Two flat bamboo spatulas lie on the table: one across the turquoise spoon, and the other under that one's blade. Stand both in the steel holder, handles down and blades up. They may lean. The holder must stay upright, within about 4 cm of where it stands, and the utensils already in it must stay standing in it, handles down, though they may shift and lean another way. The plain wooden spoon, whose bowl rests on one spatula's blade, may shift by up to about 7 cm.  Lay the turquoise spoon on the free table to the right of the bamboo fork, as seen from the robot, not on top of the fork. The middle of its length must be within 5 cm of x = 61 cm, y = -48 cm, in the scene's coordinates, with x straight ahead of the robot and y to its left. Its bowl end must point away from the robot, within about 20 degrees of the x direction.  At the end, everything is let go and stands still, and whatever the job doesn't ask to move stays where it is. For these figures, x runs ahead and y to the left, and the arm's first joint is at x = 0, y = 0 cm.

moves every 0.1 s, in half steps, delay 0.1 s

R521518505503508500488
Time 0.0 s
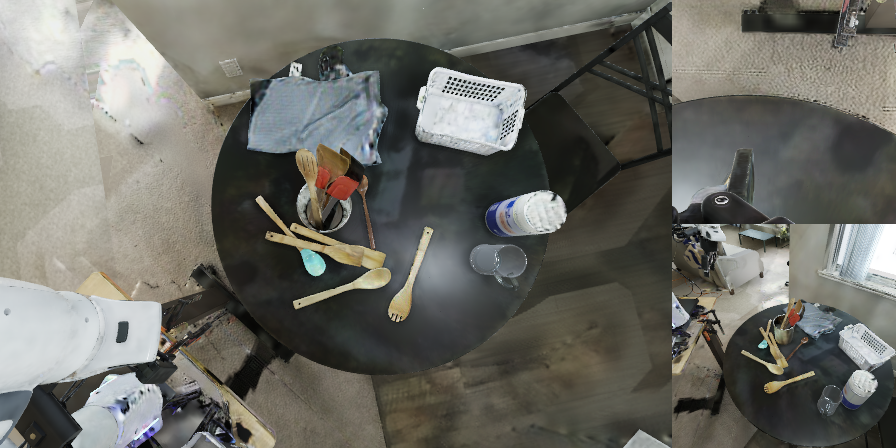C585 R424637214491595472424512564087e355549143

R543538510503516500488
R564556512506524500492
R577568514506528500500
R581572516504530502500
R561556515504524502500
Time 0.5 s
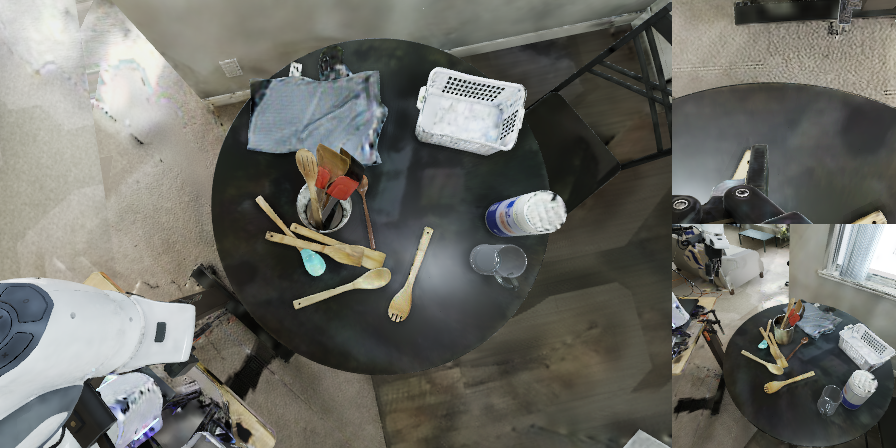C585 R432644216489596475430510571075e359548148

R561554518504526502500
R565552522506528500500
R572556524506530500500
R560546522504524502500
R562548522505526503500
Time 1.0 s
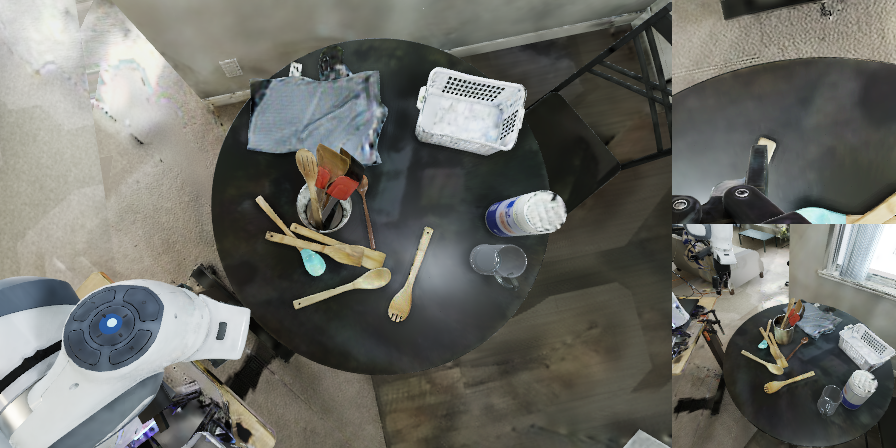C585 R443655217485597479441509580075e369546156

R567552524505528503500
R575558524505530503500
R563548519505526503500
R565552522504526504500
R569554524505528503500
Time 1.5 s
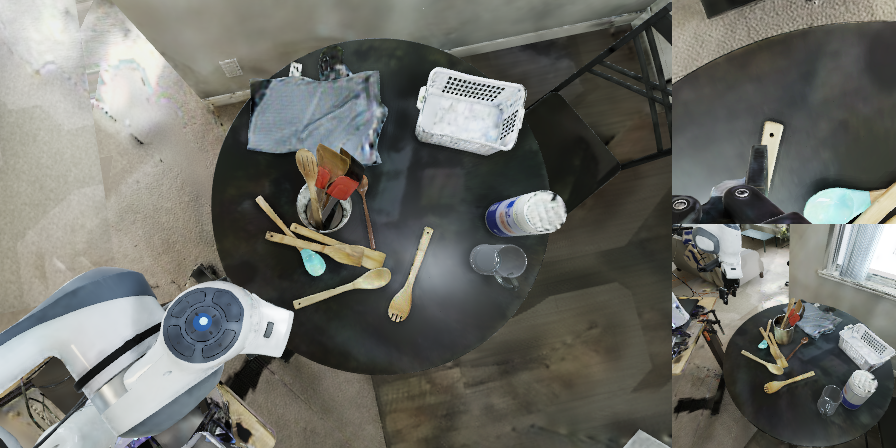C585 R454664220481597483452506588075e380547165

R576558526505530503500
R564548521503526503500
R565552519503526503500
R571554523503528503500
R578560524504530504500
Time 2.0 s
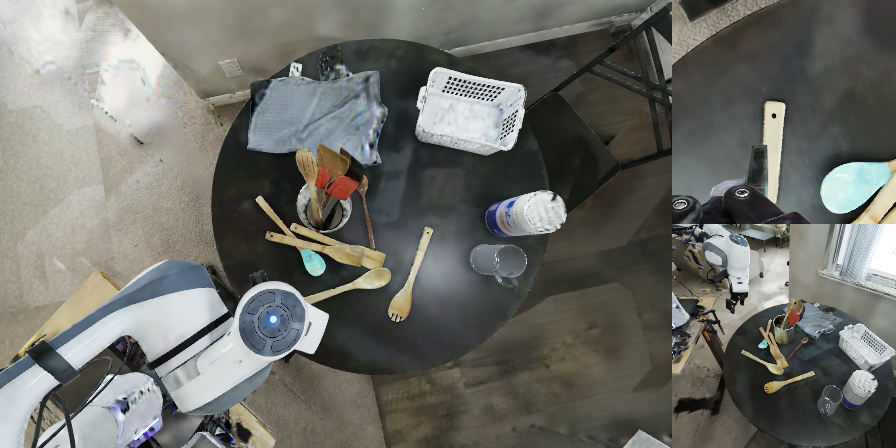C585 R464673222477597488465503594075e391550172

R565550519503526503500
R568554520503526503500
R571556523501528504500
R578560524502530506500
R567550521503524503500
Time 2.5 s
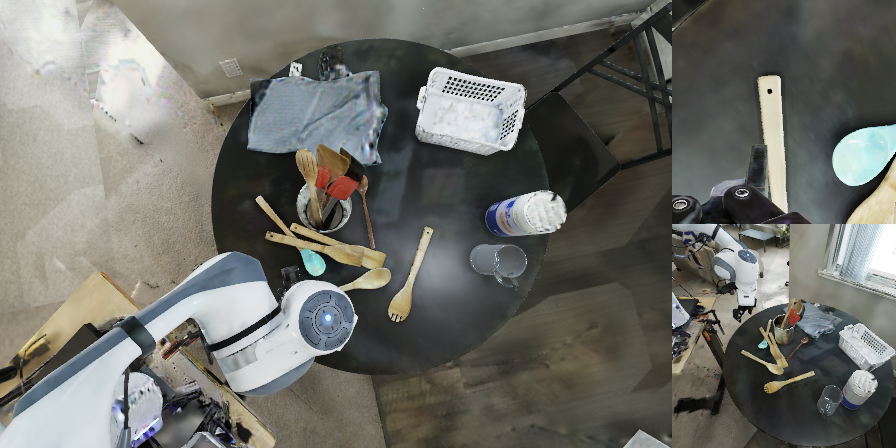C585 R475683225474596493479502598075e403556179

R571554520501526504500
R572558521502528506500
R579562523502530506500
R567552518501524504500
R568554517500524506500
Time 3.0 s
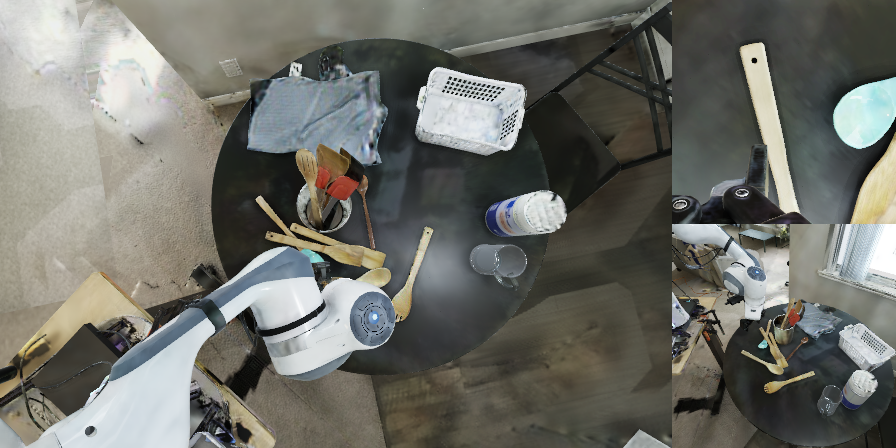C585 R487693227471596498493500600075e414564185

R570556521501526507500
R575560524502530509500
R561548518499524508500
R557554519501524510500
R557558525499522511500
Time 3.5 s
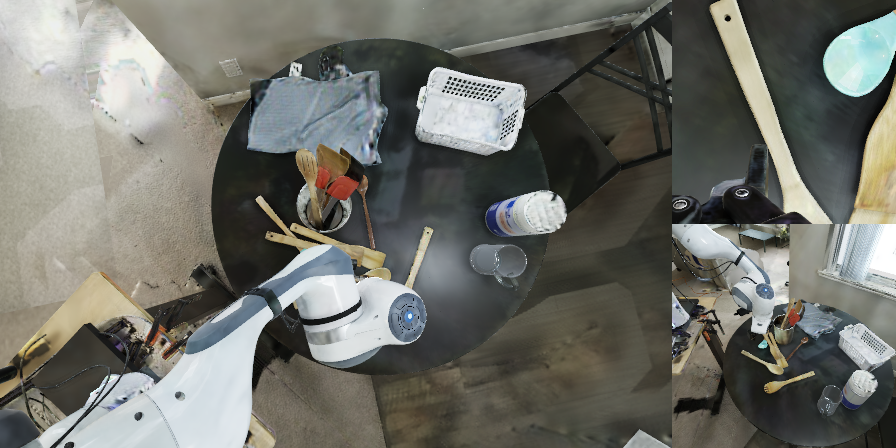C585 R499703230469595503507499600075e425575189

R561564529499524511500
R549554526499520511500
R542562529501518510500
R535568536501516510500
R533576543499516508500
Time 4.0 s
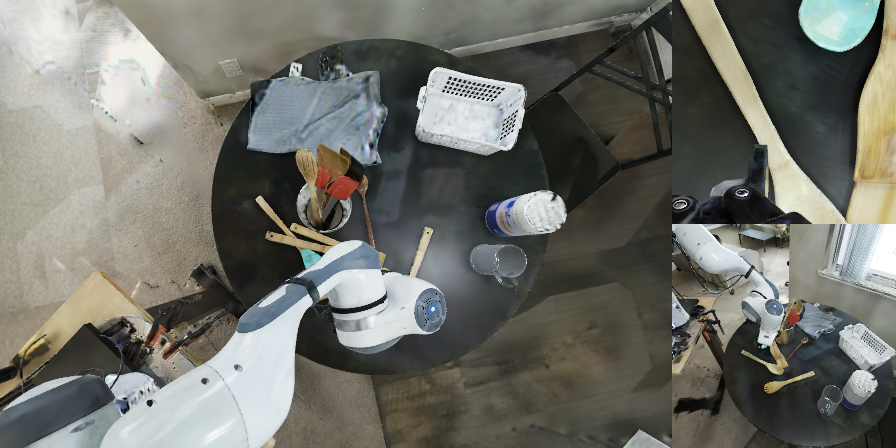C585 R507714233466594506517500599075e434588192

R526562538499512508500
R517560541501510507500
R510552539501506507500
R506546537502506506500
R502540533502506506500
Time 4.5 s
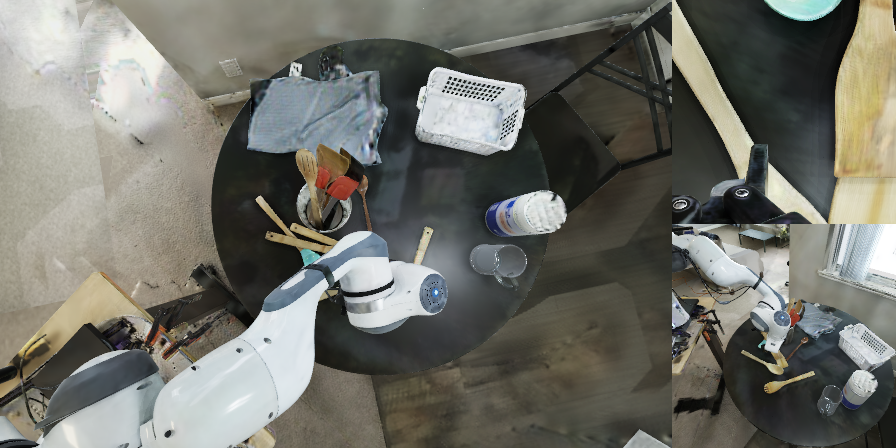C585 R511726239465594507521500598075e439601195

R501530526501506504500
R500524521501504504500
R500520521501504504500
R499518520501504504500
R497516518500506506500
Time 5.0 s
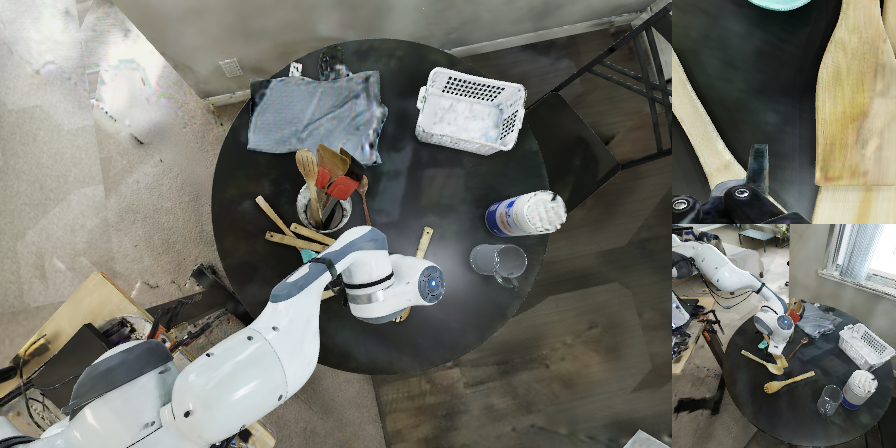C585 R512732243465593508521500598075e440607196

R496516517500506506500
R496516517498504504500
R495514515
R495508512
R495504510500504506500
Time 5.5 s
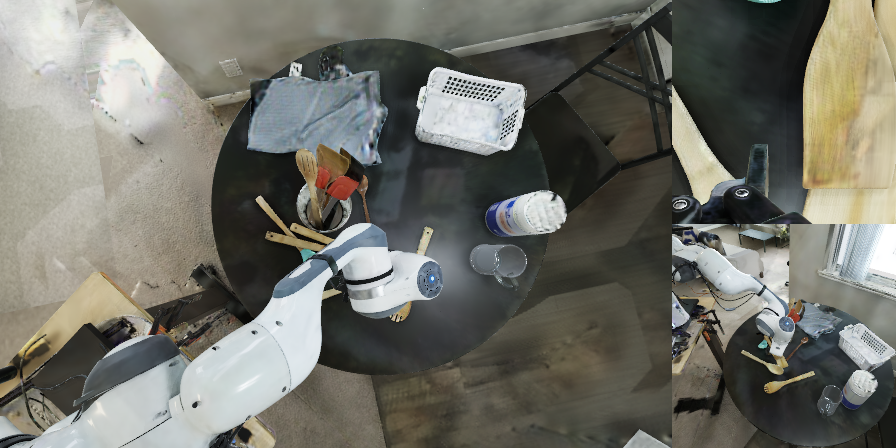C585 R512735245465593508522500598075e441611197

R494500508500504506500
R494498505500504506500
R493496504500504506500
R493496504500504506500
R494496502
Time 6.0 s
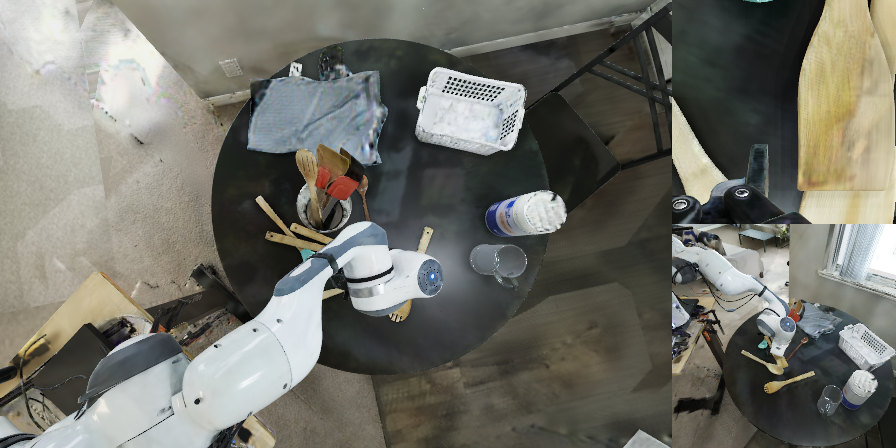C585 R512736245464593508522500598075e441612197

R496498501
hold
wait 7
R498518504
R495536507
R495550510
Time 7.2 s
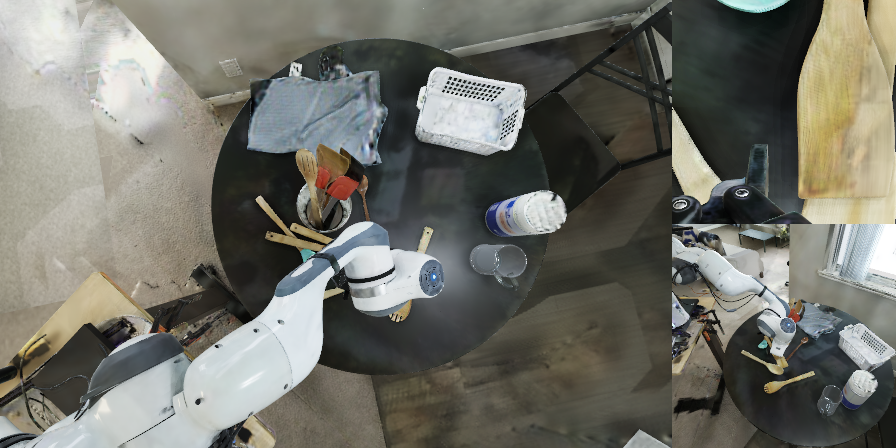C585 R511736245463592509523500597075e441613197

R497554511
R499550511
R505542512
R508532512500500494500
R511526512502502493500
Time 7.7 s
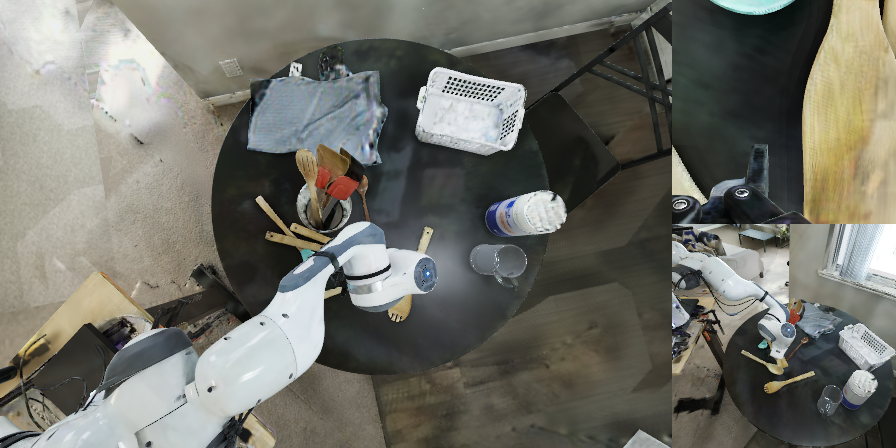C585 R509744246461592508523501597075e442619197

R511524512502502493500
R511526512502502493500
R509526510500500494500
R509526510500500494500
R509522510500500494500
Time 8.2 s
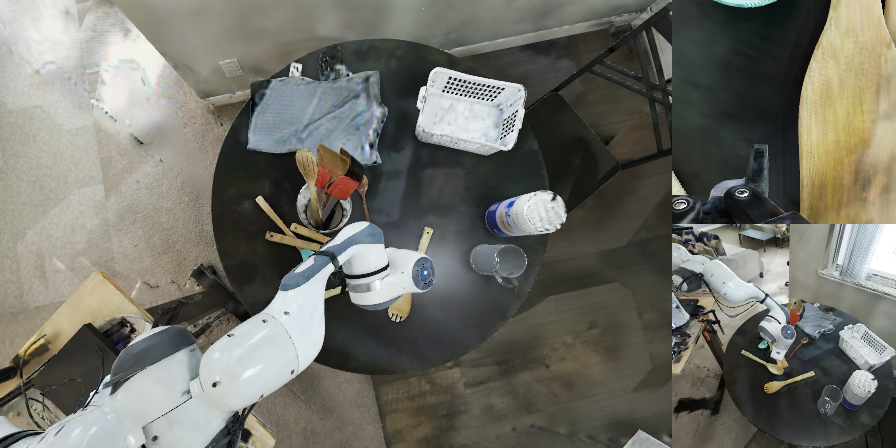C585 R509747246461592508523501597075e442621198

R509516510500500494500
R509510508500502494500
R509508508500502494500
R508506506500502494500
R508506506500500494500
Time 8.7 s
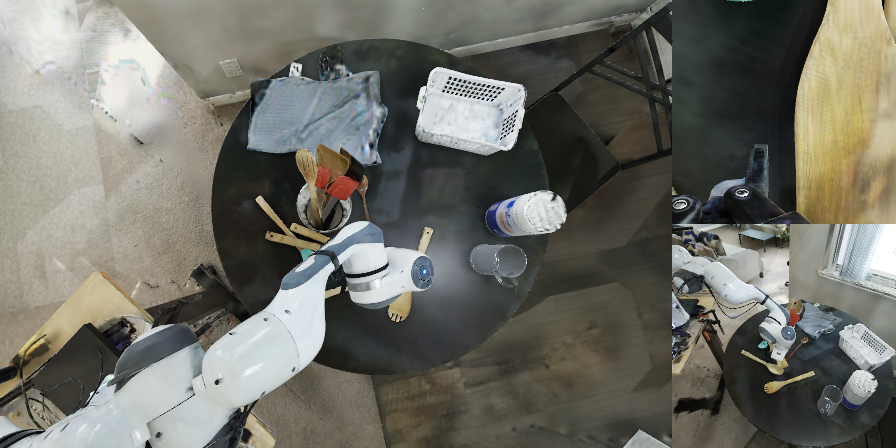C585 R509748247461592509523501597075e442623198

R507506505
R504506504
R501506501
hold
hold
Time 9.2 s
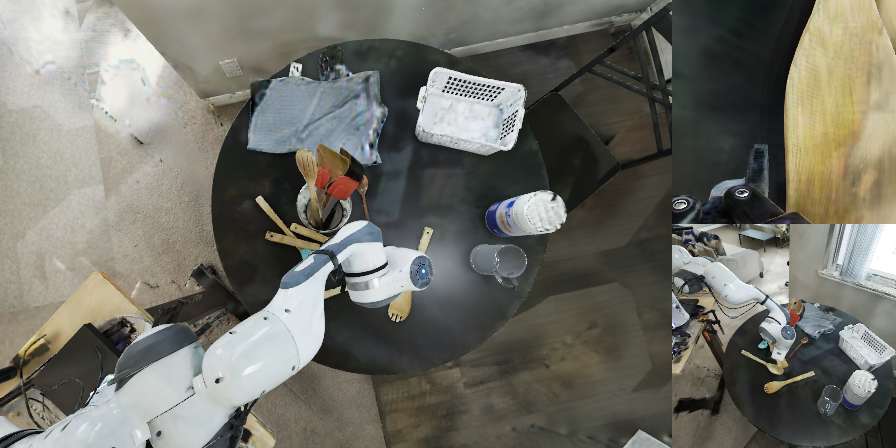C585 R510749248463592509524500597075e442624198

hold
hold
R500498497
R500498497
R500498497
R500498497
R500498497
R500498497
R500498497
R500498497
R500498497
R500498497
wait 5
R499498499500500500460
R499498499500500500460
R499498499500500500460
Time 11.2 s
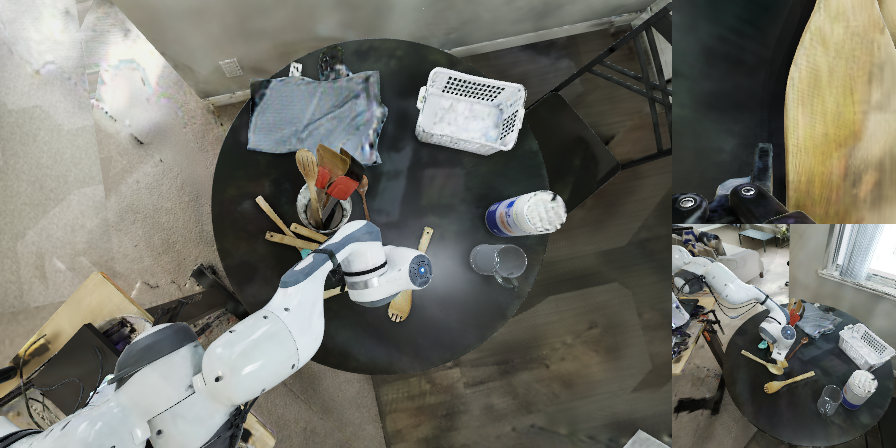C585 R510750248463593509523500597066e442624198

R499498499500500500460
R499498499500500500460
R499498499500500500460
R499498499500500500460
hold
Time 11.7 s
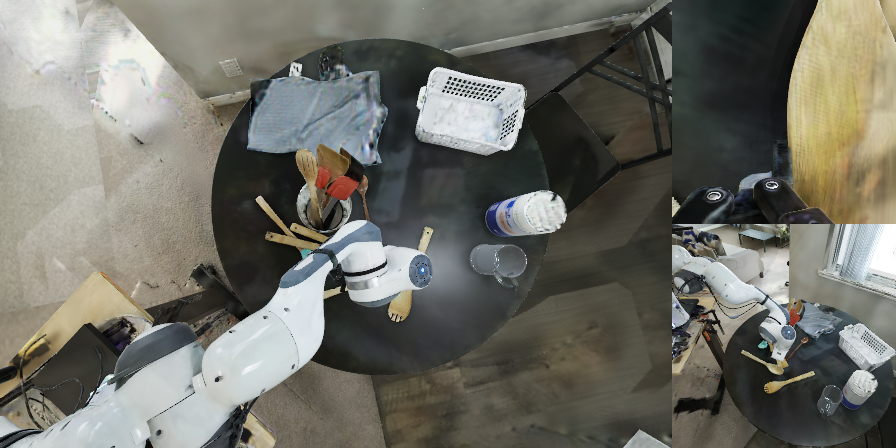C585 R510749248463593509523500597056e442624198

hold
hold
hold
hold
hold
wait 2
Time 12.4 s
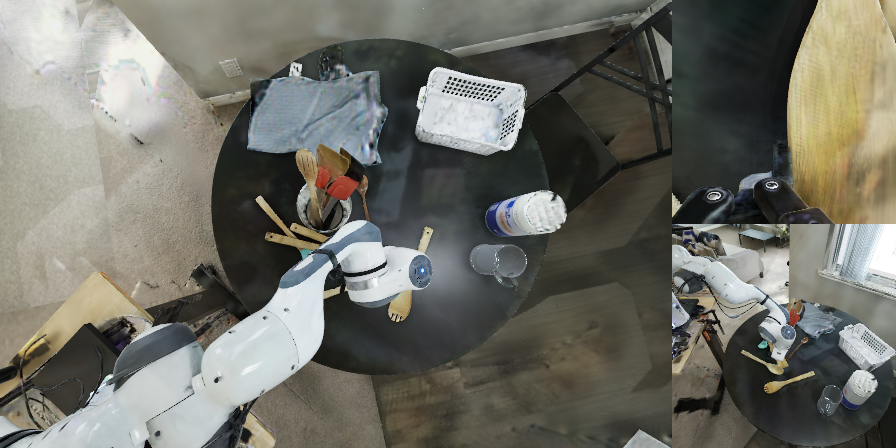C585 R510749247463593509523500597056e442622198

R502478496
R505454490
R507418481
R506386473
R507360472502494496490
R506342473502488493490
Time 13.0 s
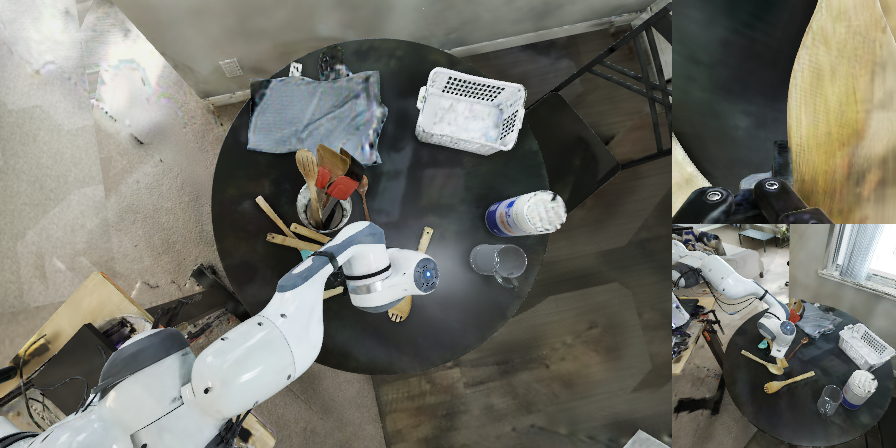C585 R513739246466594508524500597056e441615197

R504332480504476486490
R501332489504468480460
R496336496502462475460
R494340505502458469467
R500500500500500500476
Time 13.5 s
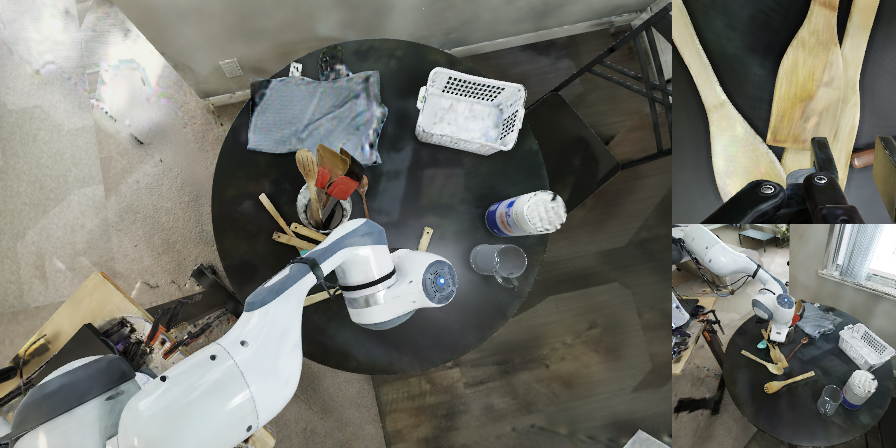C585 R517709244477597506510497599018e435593195

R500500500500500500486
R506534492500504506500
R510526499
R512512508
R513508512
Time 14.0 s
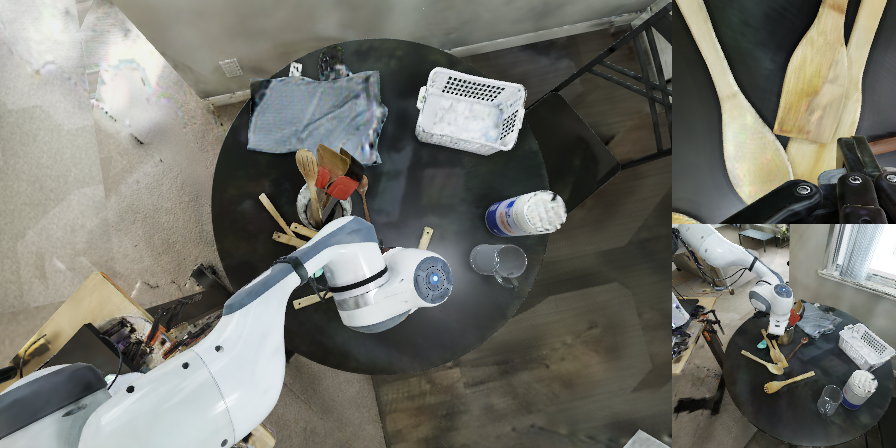C585 R516705243479598503508498600000e432587195

R513506512
R511530512505504503540
R509552510505508506540
R506580510505514509540
R505598509505518512540
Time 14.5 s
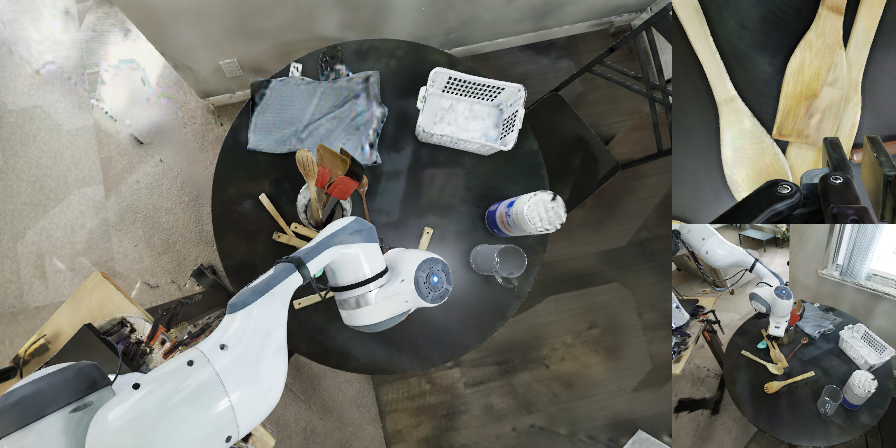C585 R516708243478597504510498600017e433589195

R508596512504518510540
R509598513504520510540
R509598516505522509533
R509600519506524510523
R509574519505518509514
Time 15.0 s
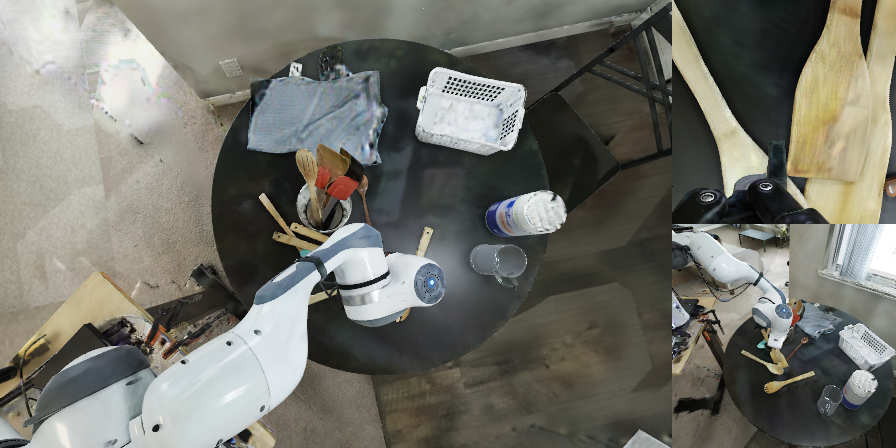C585 R514725242472596506519500598065e437600197

R509576519505516509500
R510576520505514506500
R507576520507514507500
R507562520505512506500
R509556519505510503500
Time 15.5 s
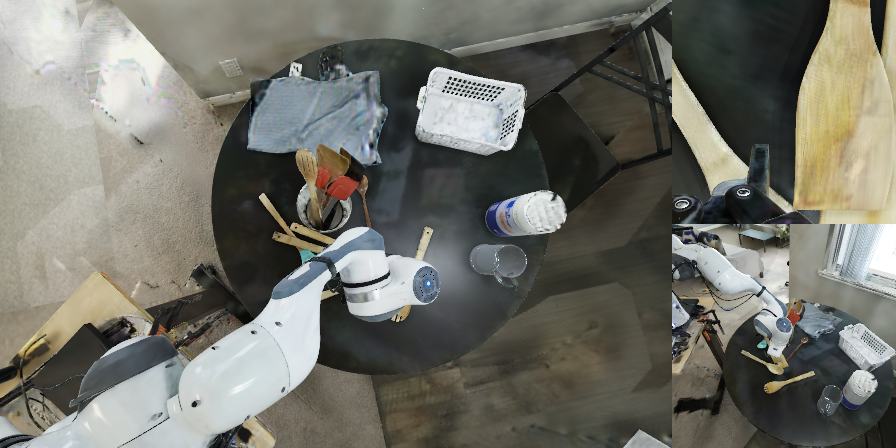C585 R513738242468594508526501596074e441610197

R509548519505508503500
R510542520507506502500
R509538519506506500500
R509530519506506500500
R507528517506506500500
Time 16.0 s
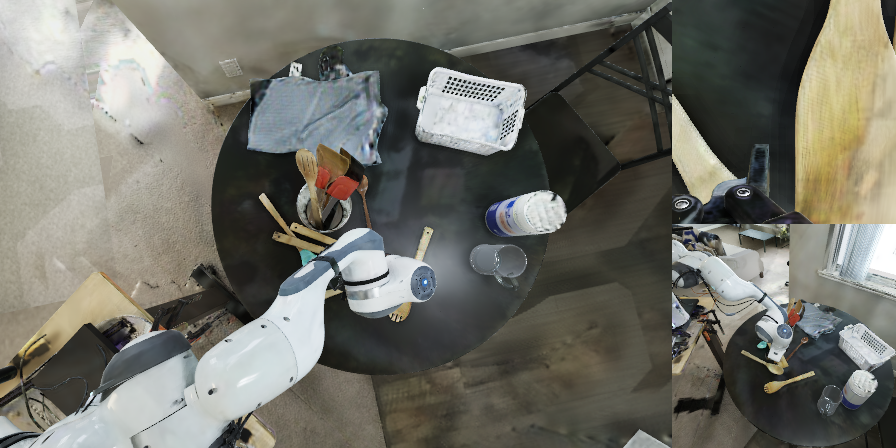C585 R513746242467594509528501596074e442617197

R507526517506506500500
R506526516506506500500
R506528516504506502500
R506526516504506502500
R506520516506504500500
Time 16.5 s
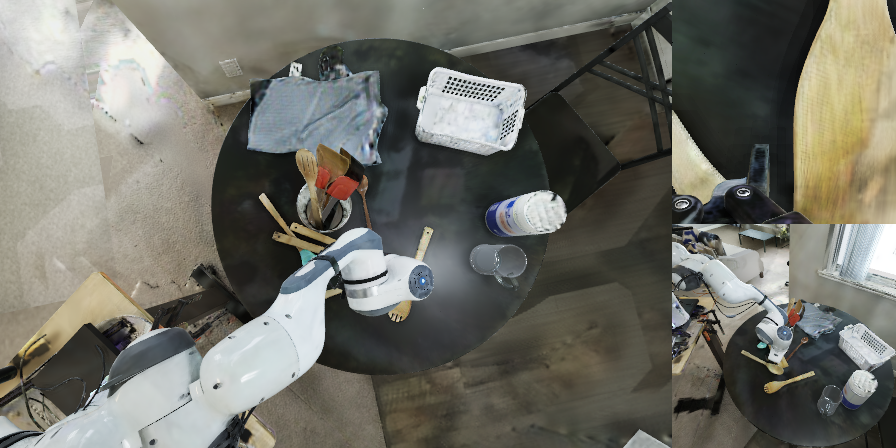C585 R513749243468594509528501596074e442620197

R505514514506504500500
R506510513506504500500
R506506513504504502500
R506506513504504502500
R505506512504504502500
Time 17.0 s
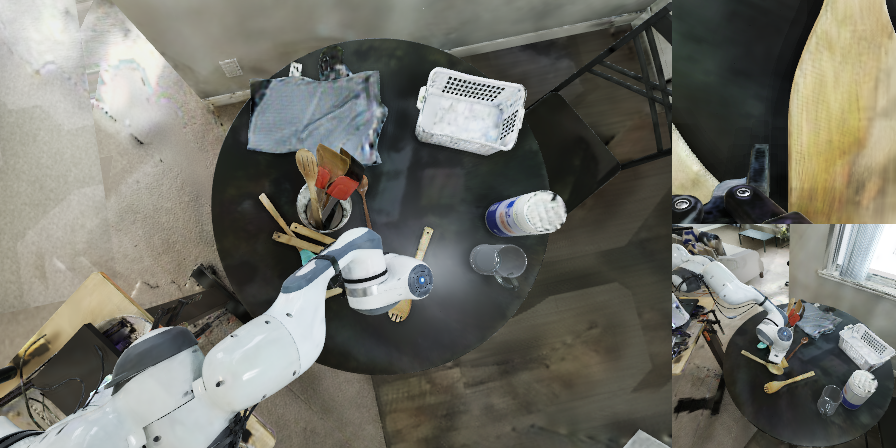C585 R514750243468594509528500596074e443622197

R501506507
R500504503
hold
hold
R494500500
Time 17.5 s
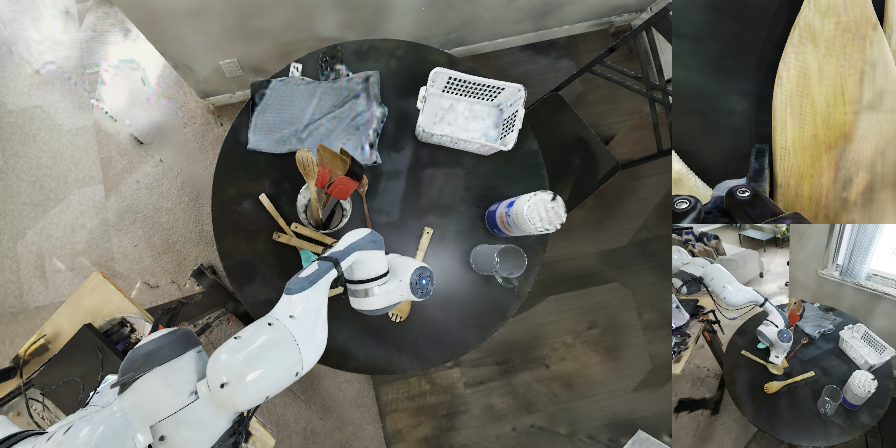C585 R515751245468594512530498595074e443624196

R494500500
R494498500
R494498500
R496498498
R496500498
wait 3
R492494494
R485486489496500501500
R485488489
R485488489
R485488489
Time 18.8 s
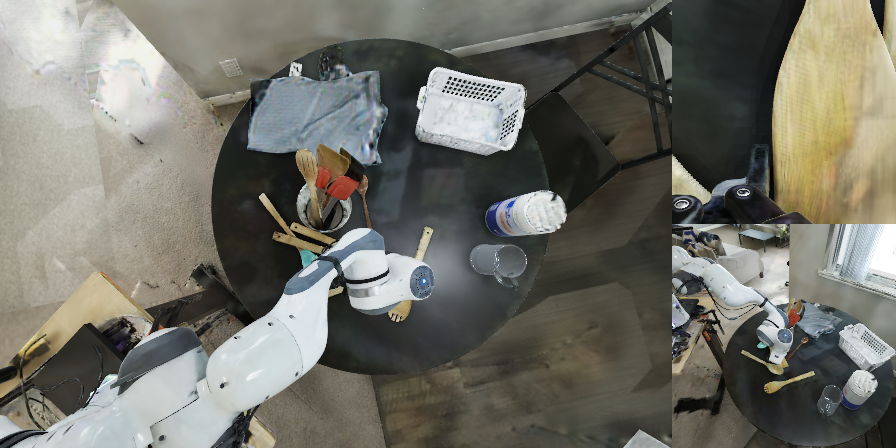C585 R514751245467594512530499595074e443623196

R487488488
R487488488
R489488488
R495490491
R499494493
